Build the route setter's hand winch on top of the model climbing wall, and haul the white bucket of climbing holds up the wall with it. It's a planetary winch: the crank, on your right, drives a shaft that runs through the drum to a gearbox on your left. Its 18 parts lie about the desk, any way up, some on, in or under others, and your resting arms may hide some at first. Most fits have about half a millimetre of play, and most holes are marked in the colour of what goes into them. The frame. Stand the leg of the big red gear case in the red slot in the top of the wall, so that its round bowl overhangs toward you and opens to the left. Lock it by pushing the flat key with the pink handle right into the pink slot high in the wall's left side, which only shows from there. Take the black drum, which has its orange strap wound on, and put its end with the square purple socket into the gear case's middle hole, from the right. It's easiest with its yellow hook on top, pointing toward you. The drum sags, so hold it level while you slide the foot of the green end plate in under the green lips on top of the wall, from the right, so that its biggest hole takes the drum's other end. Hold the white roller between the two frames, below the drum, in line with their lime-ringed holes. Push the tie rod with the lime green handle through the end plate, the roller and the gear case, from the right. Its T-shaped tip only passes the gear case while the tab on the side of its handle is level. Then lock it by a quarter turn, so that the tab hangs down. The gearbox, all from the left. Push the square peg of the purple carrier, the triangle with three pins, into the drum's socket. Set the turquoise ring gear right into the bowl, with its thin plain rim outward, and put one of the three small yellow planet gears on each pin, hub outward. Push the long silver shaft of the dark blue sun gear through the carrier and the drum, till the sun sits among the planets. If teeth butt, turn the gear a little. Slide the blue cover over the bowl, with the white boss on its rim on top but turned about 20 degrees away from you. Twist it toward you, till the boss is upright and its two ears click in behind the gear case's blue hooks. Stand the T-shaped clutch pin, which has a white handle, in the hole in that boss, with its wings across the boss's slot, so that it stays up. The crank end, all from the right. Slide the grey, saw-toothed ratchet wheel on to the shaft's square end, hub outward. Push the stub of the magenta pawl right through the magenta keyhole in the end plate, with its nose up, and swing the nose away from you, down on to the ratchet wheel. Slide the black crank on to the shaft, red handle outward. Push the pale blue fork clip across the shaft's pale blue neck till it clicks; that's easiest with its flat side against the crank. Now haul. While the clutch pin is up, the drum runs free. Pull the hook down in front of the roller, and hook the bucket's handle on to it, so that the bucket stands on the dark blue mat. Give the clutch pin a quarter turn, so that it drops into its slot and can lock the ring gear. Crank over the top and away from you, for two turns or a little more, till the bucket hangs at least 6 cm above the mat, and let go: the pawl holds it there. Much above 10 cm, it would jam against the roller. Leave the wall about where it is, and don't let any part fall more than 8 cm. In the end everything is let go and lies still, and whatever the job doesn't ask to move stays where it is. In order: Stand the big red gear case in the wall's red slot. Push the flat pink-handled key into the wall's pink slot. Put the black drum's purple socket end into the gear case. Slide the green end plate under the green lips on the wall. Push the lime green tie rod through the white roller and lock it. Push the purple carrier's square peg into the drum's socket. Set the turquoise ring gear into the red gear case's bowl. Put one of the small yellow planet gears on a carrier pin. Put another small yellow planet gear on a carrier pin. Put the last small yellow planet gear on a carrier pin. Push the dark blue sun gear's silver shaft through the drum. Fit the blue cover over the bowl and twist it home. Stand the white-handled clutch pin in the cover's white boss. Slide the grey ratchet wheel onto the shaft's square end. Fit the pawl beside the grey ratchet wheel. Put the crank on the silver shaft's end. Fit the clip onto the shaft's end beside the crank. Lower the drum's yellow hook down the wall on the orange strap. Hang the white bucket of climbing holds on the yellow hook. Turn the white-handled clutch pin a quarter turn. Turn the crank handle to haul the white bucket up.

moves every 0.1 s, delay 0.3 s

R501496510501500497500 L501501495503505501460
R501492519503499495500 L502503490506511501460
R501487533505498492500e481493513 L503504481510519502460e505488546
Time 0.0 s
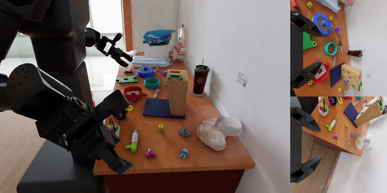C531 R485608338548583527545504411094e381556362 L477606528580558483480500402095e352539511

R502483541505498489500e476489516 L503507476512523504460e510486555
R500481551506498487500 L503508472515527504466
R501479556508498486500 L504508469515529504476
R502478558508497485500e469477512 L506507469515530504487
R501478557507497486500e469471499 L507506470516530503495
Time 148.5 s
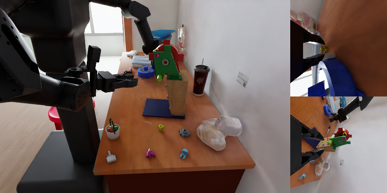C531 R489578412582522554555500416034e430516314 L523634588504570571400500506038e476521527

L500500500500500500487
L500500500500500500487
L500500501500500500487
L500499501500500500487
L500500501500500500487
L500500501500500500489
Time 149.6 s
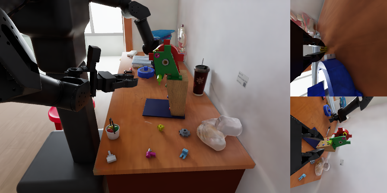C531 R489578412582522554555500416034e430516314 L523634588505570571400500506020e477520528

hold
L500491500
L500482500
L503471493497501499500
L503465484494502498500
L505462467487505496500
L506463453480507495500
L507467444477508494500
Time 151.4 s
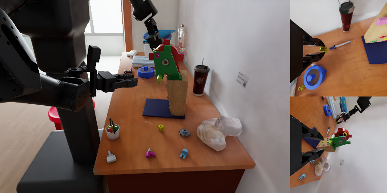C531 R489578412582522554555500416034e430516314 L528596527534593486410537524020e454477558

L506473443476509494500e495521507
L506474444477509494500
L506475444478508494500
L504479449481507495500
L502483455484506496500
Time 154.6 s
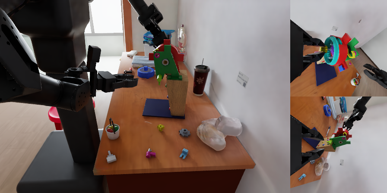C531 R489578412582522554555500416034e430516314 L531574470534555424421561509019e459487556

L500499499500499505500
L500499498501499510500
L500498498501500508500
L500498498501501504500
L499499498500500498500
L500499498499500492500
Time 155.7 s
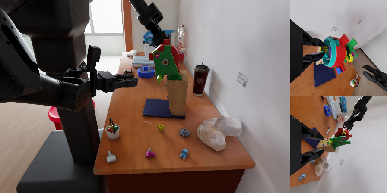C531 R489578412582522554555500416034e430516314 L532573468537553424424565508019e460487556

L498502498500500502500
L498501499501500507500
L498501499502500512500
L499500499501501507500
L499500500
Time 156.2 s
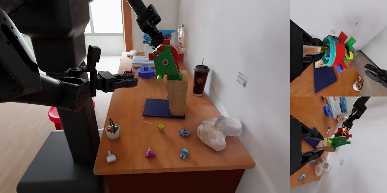C531 R489578412582522554555500416034e430516314 L531573467539551423426567507019e459488557

L498501500
L498501500
hold
hold
hold
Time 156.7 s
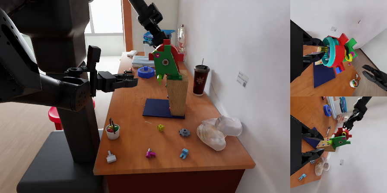C531 R489578412582522554555500416034e430516314 L531573467535554424422562508019e460487556

L499501500501500507500
L498500499503500513500
L500499498503501509500
L500499498501501504500
L499499498499500498500
L499499498499500493500
L498500498498500490500
L498499498498500487500
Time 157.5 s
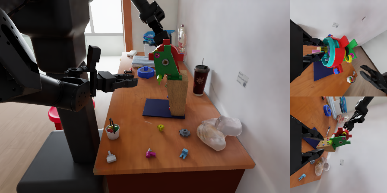C531 R489578412582522554555500416034e430516314 L531573467528560425415552509019e461485555

L498500498498500489500
L498500498498500492500
L499499498499500497500
L499499498500500502500
L499500498501500507500
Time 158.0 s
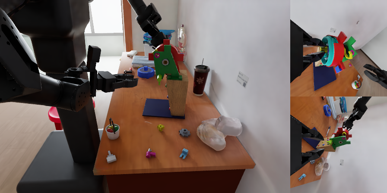C531 R489578412582522554555500416034e430516314 L531573466539551424427568508019e460487556

L499500498502501511500
L500498498501501507500
L500498499
hold
hold
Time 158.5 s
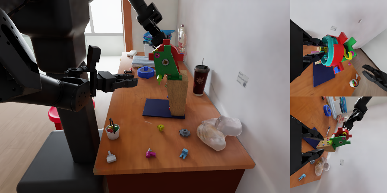C531 R489578412582522554555500416034e430516314 L530574466535556424421561508019e460487556

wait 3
L500499499500500500516
L500499499500500500516
L500500500500500500513
L501501501500500500505
hold
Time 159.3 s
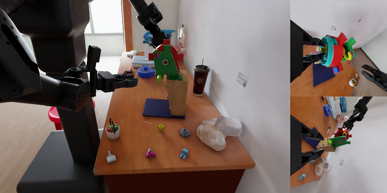C531 R489578412582522554555500416034e430516314 L530573466534556424421560509025e460486555

hold
hold
hold
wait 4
L498495506500500500505
L495490513500500500505
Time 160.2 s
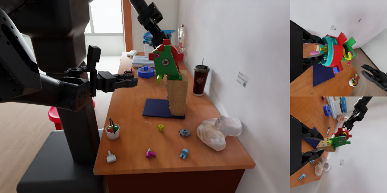C531 R489578412582522554555500416034e430516314 L530573466534556424421560509033e460486556

L490489527501499501500
L486491535502498502500
L483501546505496504500
L481509553508494506500
L482517556509493507500
L482520555509493507500
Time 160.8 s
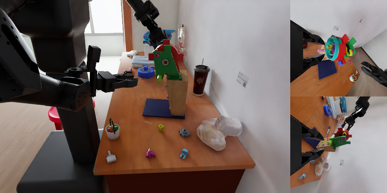C531 R489578412582522554555500416034e430516314 L525571478533559427419557509037e450485562

L482523555509493508500e461517515
L482523554509493508500e461522513
L484522553509492507500
L484522554510492507500
L484522553509493507500
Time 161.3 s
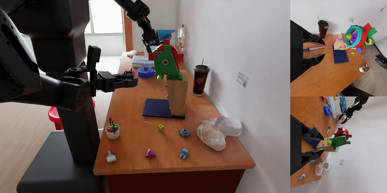C531 R489578412582522554555500416034e430516314 L515582507530576442410543509037e431490571

L486522552508493507500
L486522553509492507500
L485522555510492507500
L482524554509493508500
L481525555510493508500
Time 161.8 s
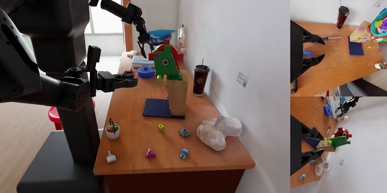C531 R489578412582522554555500416034e430516314 L505595535524589461404528505037e414505573

L481526555510493508500
L481525555510493509500
L480526555510493509500
L479526555511493509500
L477525551510495509500
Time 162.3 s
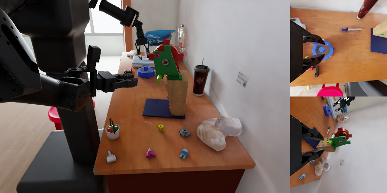C531 R489578412582522554555500416034e430516314 L496607564514597481401514496037e412506573

L477524545509496509500
L482518533506496507500
L489512523504498504500
L495506511502499502500
L498502503
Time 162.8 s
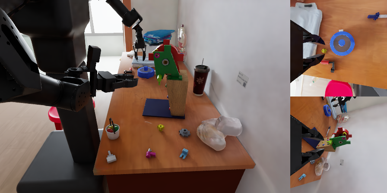C531 R489578412582522554555500416034e430516314 L487618589502600498401502487037e429495572

hold
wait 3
L500508499500501500500
L500515498500502500500
L498520498500503500500
L498523498500503500500
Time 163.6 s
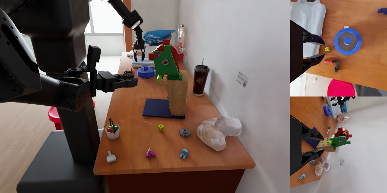C531 R489578412582522554555500416034e430516314 L485621593499600500401499485037e433496571

L498520499
L498517499
L498515500
L498514500
L499513501
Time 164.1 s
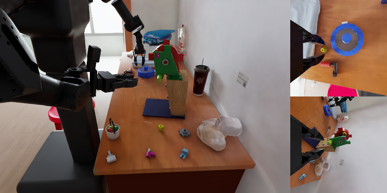C531 R489578412582522554555500416034e430516314 L486630592500600500401500489037e440500568

L499512500
L499507500
L499502500
hold
hold
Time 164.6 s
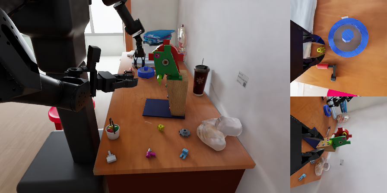C531 R489578412582522554555500416034e430516314 L485636592499600501401500489037e444505566

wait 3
L501500499500501500494
L501500500500501500494
L501500500500500500487
L500500501501500500487
L499500500500500500487
L499501500500500500487
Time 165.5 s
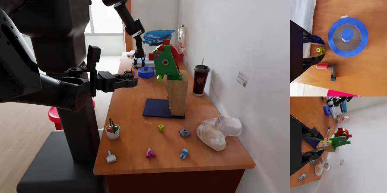C531 R489578412582522554555500416034e430516314 L485636592500600500401500490033e445506565

L498501500500500500487
L498501500500500500487
L498501500500500500494
L498501500500500500494
L498501500500500501494
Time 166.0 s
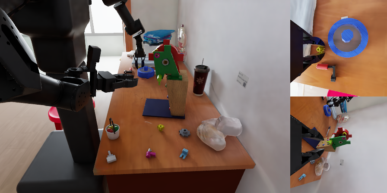C531 R489578412582522554555500416034e430516314 L486636592500600501401500490026e445506565

L498501500500500501504
L498501500
L498501500
L498501500
L498501500
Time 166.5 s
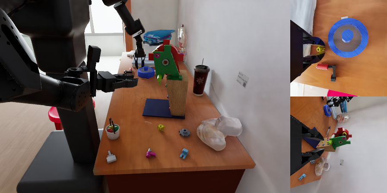C531 R489578412582522554555500416034e430516314 L486636592500600500401500489026e445506565

L498501500
L498501500
L498501500
L498501500
L498501500
L498501500
L498501500
L498501500500500500514
L498501500500500500513
L498501500500500500511
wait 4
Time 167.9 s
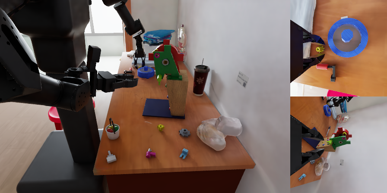C531 R489578412582522554555500416034e430516314 L486636592500600500401500490037e444505565

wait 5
L500493500
L500486500
L502477500
L503472499
L505472499
L506474498
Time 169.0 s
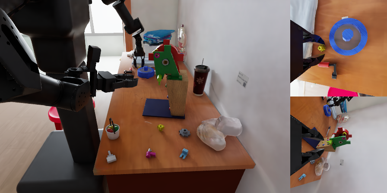C531 R489578412582522554555500416034e430516314 L484633592499600501401499490038e442503567

L505480498
L504485499
L503492499
L502497500
hold
